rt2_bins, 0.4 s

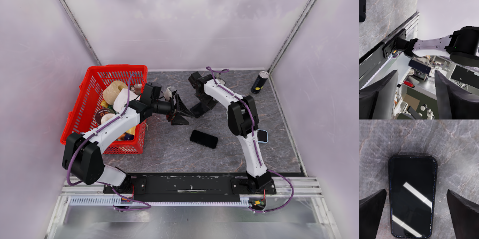R 461 -121 51, 39 -41 -82, -76 -65 -3, 83. L 247 -3 233, 7 -91 -40, 13 -39 91, 48. Camera -109 17 851, 49 3 -87, 1 -100 -3

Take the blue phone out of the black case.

0 129 128 129 128 129 128 0 128 128 128 128 128 128 110
